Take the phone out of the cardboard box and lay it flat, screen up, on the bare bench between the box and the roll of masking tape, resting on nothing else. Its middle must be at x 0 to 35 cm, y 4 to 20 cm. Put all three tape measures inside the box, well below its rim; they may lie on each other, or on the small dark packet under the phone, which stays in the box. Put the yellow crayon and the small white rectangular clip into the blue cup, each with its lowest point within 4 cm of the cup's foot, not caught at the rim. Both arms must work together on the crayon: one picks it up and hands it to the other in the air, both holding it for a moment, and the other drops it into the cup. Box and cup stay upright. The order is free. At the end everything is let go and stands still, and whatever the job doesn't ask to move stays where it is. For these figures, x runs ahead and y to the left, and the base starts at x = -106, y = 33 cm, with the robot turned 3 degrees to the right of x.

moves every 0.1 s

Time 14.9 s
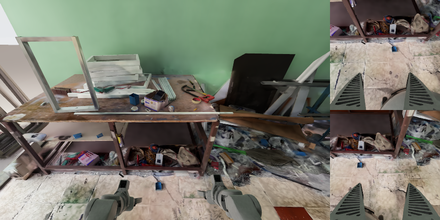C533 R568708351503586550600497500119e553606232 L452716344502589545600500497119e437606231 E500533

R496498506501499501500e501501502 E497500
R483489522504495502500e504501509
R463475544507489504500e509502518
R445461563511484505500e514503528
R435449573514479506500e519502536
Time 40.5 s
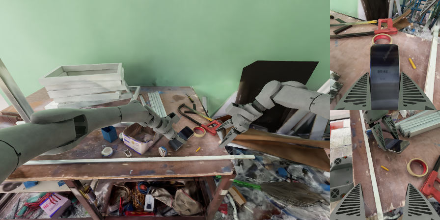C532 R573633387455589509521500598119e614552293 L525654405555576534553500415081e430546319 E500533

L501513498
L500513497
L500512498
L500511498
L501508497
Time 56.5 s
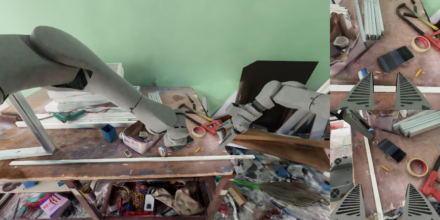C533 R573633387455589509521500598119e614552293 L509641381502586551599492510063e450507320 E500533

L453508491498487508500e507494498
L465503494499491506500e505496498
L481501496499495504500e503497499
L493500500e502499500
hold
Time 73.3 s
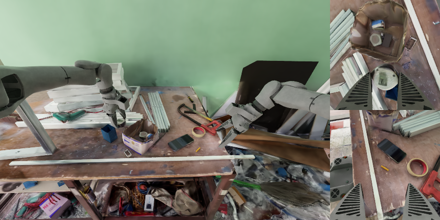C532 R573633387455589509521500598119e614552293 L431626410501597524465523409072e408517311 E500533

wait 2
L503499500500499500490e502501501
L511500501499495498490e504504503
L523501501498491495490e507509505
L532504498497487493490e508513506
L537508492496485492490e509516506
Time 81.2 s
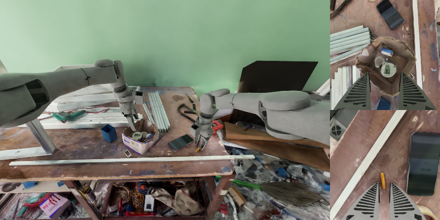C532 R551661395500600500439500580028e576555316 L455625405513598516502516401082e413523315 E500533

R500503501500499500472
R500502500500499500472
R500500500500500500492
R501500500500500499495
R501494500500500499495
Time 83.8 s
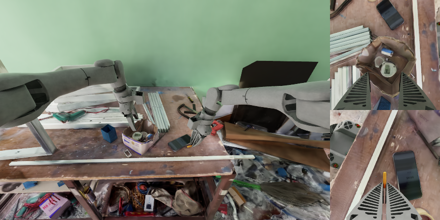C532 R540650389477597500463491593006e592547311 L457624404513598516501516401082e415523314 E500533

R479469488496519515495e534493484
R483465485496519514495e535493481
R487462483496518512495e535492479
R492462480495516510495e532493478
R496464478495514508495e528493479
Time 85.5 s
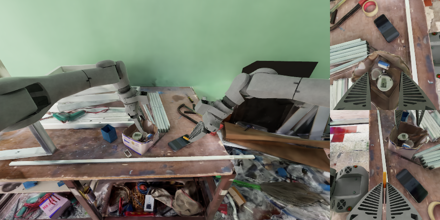C532 R530621373451587503506500600006e614541297 L473624399529595513501513401082e412527314 E500533

L625494435490508466500e488542491
L613479429489507466500e488545488
L587473438490505471500e489540486
L550482458493503482500e492527490
L518496481497501493500e497513495
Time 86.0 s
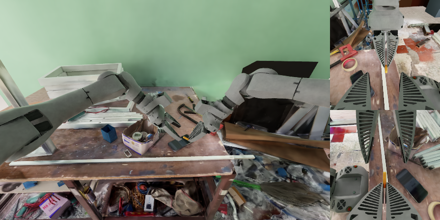C532 R530621373451587503506500600006e614541297 L517612373570572496494500400082e407543309 E500533

L503501496
hold
hold
hold
L507508501e505504503
L520523500e513511506
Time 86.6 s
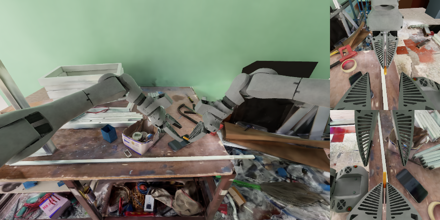C532 R530621373451587503506500600006e614541297 L520614372570571497495500400082e407545309 E500533

L523527498e516513507
L514516498e510508504
L504505500
L500502502
L500502502
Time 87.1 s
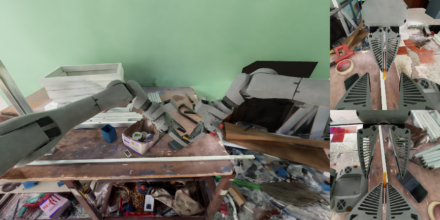C532 R530621373451587503506500600006e614541297 L524619372570571496495499400082e411547310 E500533

L500502501
hold
L500501501500500501460
L500500500500500501460
L500499501500500500460
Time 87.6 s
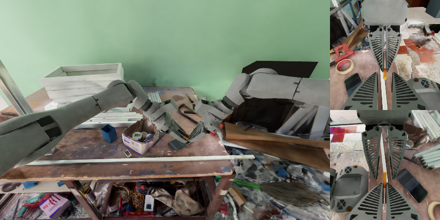C532 R530621373451587503506500600006e614541297 L524620372570572496495500400034e411547310 E500533

L499499500500500500462
L500499500500500500470e499494501
L500500500500500500493e499494501
L500499501500500500493
L500499500500500500493
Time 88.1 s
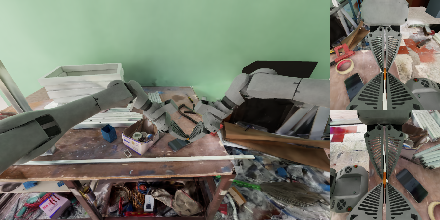C532 R530621373451587503506500600006e614541297 L524620372570572496495500400008e411546311 E500533

hold
hold
hold
R500500500500500500540
R500500500500500500540
R500500500500500500540
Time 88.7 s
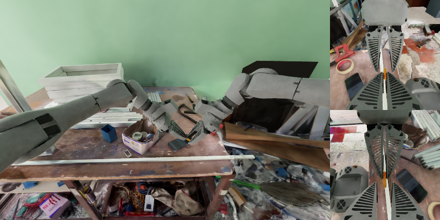C532 R529621373451587503506500600044e614541297 L524619372570572496495500400008e411546311 E500533

R500500500500500500532
R500500500500500500523
R500500500500500500510
hold
hold
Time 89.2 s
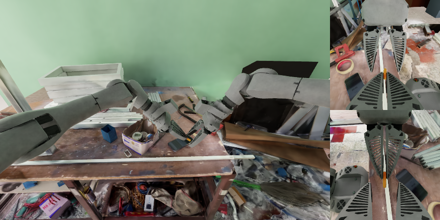C532 R529621373451587503506500600071e614541297 L524619372570572496495500400008e410546310 E500533

hold
L489502511500496500493e496501498
L458507541501485502493e487504490
L411514574502471506493e475506481
L360523589502460510493e466506472
L401519551500474507493e477504480
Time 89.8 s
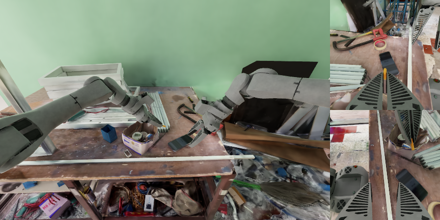C532 R529621373451587503506500600071e614541297 L489622400560576525533505406008e401547303 E500533

L380520541499471509493e477503477
L332514547501461512493e470501469
L373515527500472509493e478500476
L384513506499476509493e482498478
L372503504500473510493e482497477
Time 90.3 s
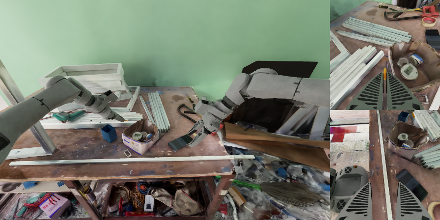C532 R530621373451587503506500600071e614541297 L426625416529582550572516433008e391547292 E500533

L391502498499478508493e486496481
L454506493498491503493e494499492
L487504497
L496502499
L497501499
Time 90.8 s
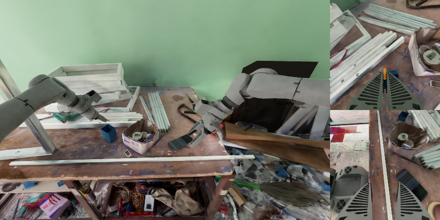C532 R530621373451587503506500600071e614541297 L407626415518583552580519443008e388546288 E500533

L497501499
L497501499
L498501499
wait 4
L501504501e501506500
L501513502e505518500
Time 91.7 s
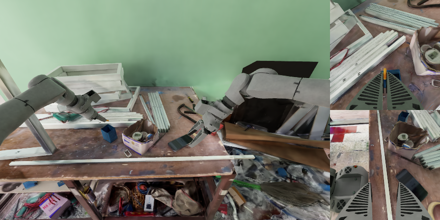C532 R530621373451587503506500600071e614541297 L405626415516583553580520444008e388547288 E500533

L504525499e508527499
L507527496e507525498
L507518496e504514498
L505507498
L503501500
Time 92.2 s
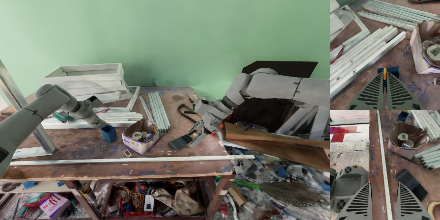C532 R530621373451587503506500600071e614541297 L406633414517584552580519444008e390555288 E500533

L502499501
L502499501
L502499501
L502499501
L502499501
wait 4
L499502500
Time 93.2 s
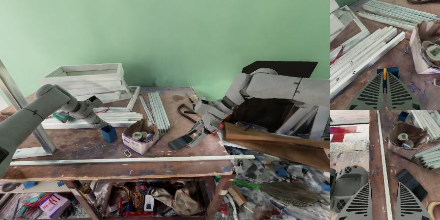C532 R530621373451587503506500600071e614541297 L406633415517584552580519443008e391555288 E500533

L498505499
L498511499
L497515499
L498517499
L498517499
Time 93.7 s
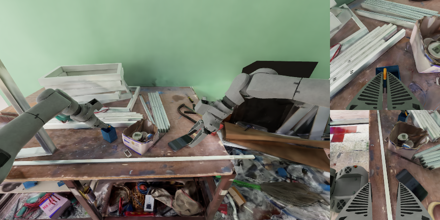C532 R530621373451587503506500600071e614541297 L406638415517583552580519443008e391557287 E500533

L499515499
L499511499
L499509500
L498506500501500500514
L499503500501500500514
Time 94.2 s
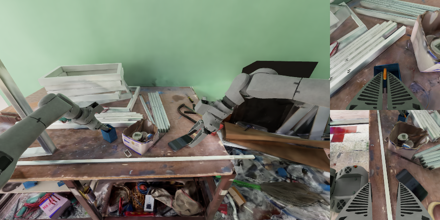C532 R530621373451587503506500600071e614541297 L406642415517583553580519443013e392558287 E500533

L499502499500499500513
hold
L500495499
L500489499
L499485500
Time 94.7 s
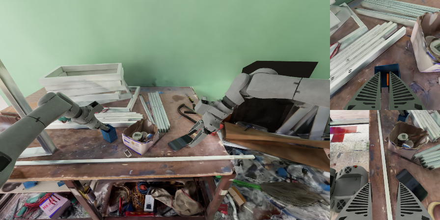C532 R530621373451587503506500600071e614541297 L406640414517583553580520443020e391558287 E500533

L499484500
L500484500
L500484499
L500488499
L500492499499500500527
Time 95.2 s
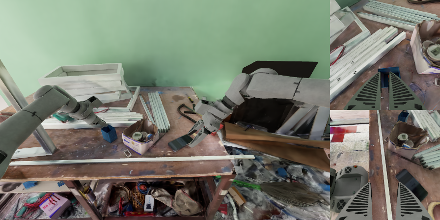C532 R530621373451587503506500600071e614541297 L406633414517583553580520443026e390555287 E500533

L500494499499500500527
L499496500500500500515
hold
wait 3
L503498501e500499501
L511494506502503500500e501498503
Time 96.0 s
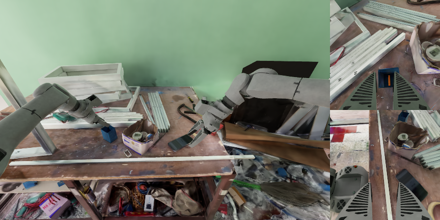C532 R530621373451587503506500600071e614541297 L407631415518583553580520443046e390554288 E500533

L525489514504506500500e502496505
L538482521507508501500e503493508
L551473526510510501500e503491510
L563467527511512500500e504489511
L573462526512514499500e505487513
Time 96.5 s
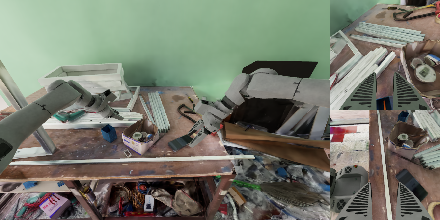C532 R530621373451587503506500600071e614541297 L432622424527576559569528433046e392550292 E500533

L584456523514515497500e506484514
L593453517515516496500e506482514
L598451509514515494500e506480515
L601449500513514492500e507479515
L600449490512513490500e507477514
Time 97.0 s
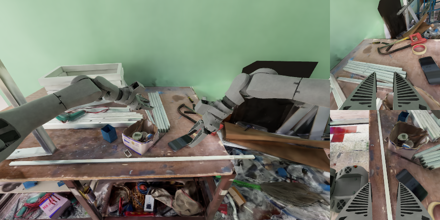C532 R529621373451587503506500600071e614541297 L482603427551558563553537424046e395542299 E500533

L596450481511512488500e506476512
L586453474508509487500e506475511
L575458469505506486500e506474510
L563463468501503486500e506473509
L547469470498499486500e505473507
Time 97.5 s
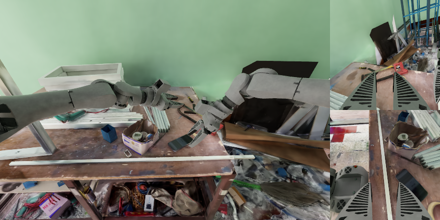C532 R529621373451587503506500600071e614541297 L521589410570541559553528420046e399530304 E500533

L532478473495495486500e504473505
L515487478493490487500e503474503
L498496485490486489500e502474501
L482506489488483492500e501474499
L467515494487480494500e500475497
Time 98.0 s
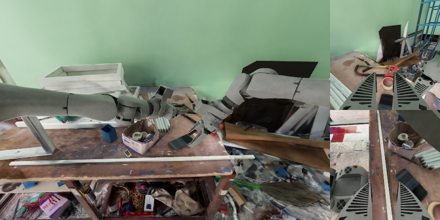C532 R529621373451587503506500600071e614541297 L521593399562541567573500432046e400519305 E500533

L454523494486478496500e500477496
L442530492485476499500e499478495
L433533489485474502500e498479494
L428534484486474503500e498481494
L424536477486475504500e497483493
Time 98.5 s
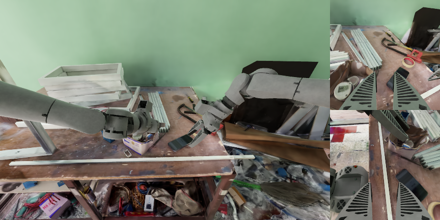C532 R529621373451587503506500600071e614541297 L488615390528563572596488473046e399510303 E500533

L425532472486476506500e497484492
L428527469487478507500e497486492
L435523467489481506500e497488493
L443518469491483506500e497490494
L455511474493486505500e498492495
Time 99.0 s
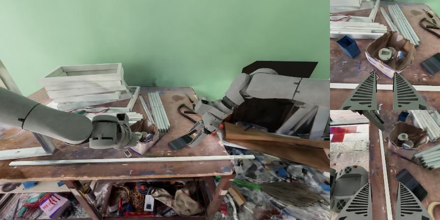C532 R529621373451587503506500600071e614541297 L454630373497579561599497510046e398504300 E500533

L467508479495490504500e499494496
L480504488497494502500e499496497
L492501495e499498499
L497499499
L498500500
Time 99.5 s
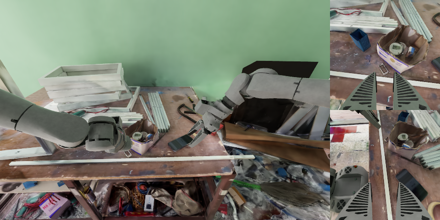C532 R529621373451587503506500600071e614541297 L448632368490582557599500517046e398503299 E500533

L498500500
L498500500
L498500500
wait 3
L497506504e503503504
L492521512500497501500e510512514
L490540520499494501500e519526526
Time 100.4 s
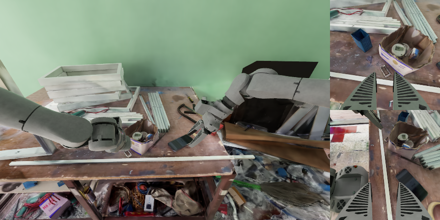C532 R529621373451587503506500600071e614541297 L445636373488581557598500521046e400506302 E500533

L493555521499493501500e525539532
L497561517499493500500e527545530
L502558510498494499500e525544524
L504541503499496499500e517531514
L503521498e508516506
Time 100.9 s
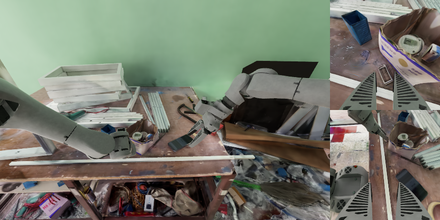C532 R529621373451587503506500600071e614541297 L444658380482581555595500531046e410522313 E500533

L502507498
hold
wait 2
L502503502
L502506502
L501506501
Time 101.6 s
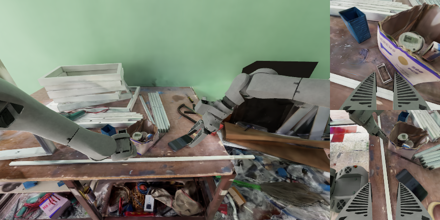C532 R529621373451587503506500600071e614541297 L445660381482581555595500531046e412524314 E500533

L500505501e514493507
L500503501499501500460e516490508
L503497505501501500460
L500500500500500500471 B500500500
L500500500500500500473
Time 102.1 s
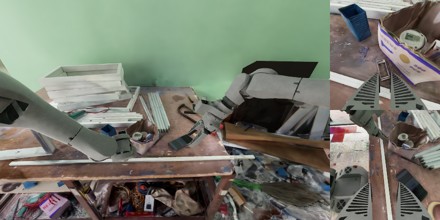C532 R532621371451587503507500600071e615541295 L447661379483582555595500530028e416522315 E500533

L501500499500500500473
L500500500500500500473
hold
L500495499
L501489499
L500485499
L499487499e508480502
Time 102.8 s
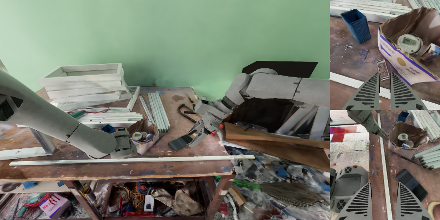C532 R532621371451587503507500600071e615541295 L447657379483582554595500531028e415519314 E500533

L498494499e510485504
L504493505
L503498501
hold
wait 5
L498495500e498494499
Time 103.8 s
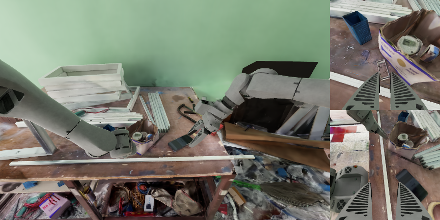C532 R532621371451587503507500600071e615541295 L447655379483582555595500530028e417514314 E500533

L495478499e494479494
L493457498e489462486
L493443497e486452479
L494440494e486451474
L497448492e488459475
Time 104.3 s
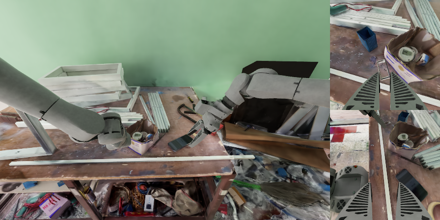C532 R532621371451587503507500600071e615541295 L444634375483582554595500530028e412498307 E500533

L499464495e492473482
L499483499e496488491
L499495500
L499501499
L499501498
L499501499
L499501499
hold
L501501501e500501501
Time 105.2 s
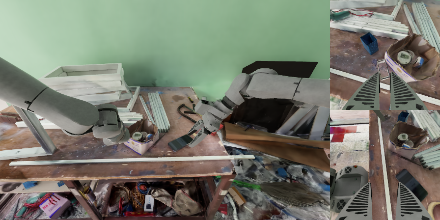C532 R532621371451587503507500600071e615541295 L444628374483582555595499530028e410492303 E500533

L506500504501500499490e500503502
L512500508501499497490e500506503
L518498513502498495490e500509505
L522499516502497493490e500512506
L526499518503497492490e500515508
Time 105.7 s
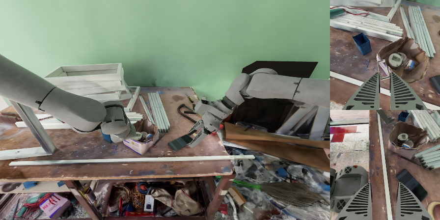C532 R532621371451587503507500600071e615541295 L453626380488581557594491532028e410496305 E500533

L531498521503496491490e500518509
L533497522503495489490e499521509
L531498522502493488490e498523508
L530496523502491487490e498525508
L527495525501490486490e497527507
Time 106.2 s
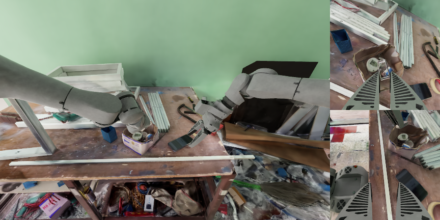C532 R532621371451587503507500600071e615541295 L472620393500579561586469540028e410505309 E500533

L521496525501489485490e495529505
L515495526501487484490e494530504
L509496525500485484490e494531502
L501496526499484483490e493532500
L492500524498483483490e491533498
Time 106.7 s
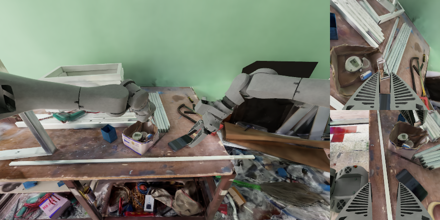C532 R532621371451587503507500600071e615541295 L480612408509576564562445557028e406519309 E500533

L482502524497481483490e491533496
L474505521496480484490e491533494
L464509518496480484490e490532492
L458514514495479485490e489531489
L450516513495478486490e489529488
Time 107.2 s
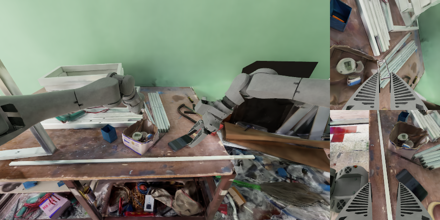C532 R532621371451587503507500600071e615541295 L465609420509576564520436574028e401533305 E500533

L447521507495479486490e489528486
L443523502495479486490e487526483
L441524499495480488490e488524483
L440525496495481489490e490522483
L443527491494482490490e491519483
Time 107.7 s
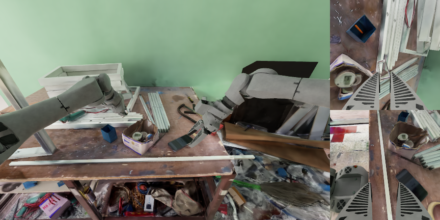C532 R532621371451587503507500600071e615541295 L438615423506579561479441578028e395544297 E500533

L445527488494483491490e492517484
L450524486495484492490e492515485
L455523485496486493490e493512485
L462520486496489494490e494510487
L468516489497491496490e495508490
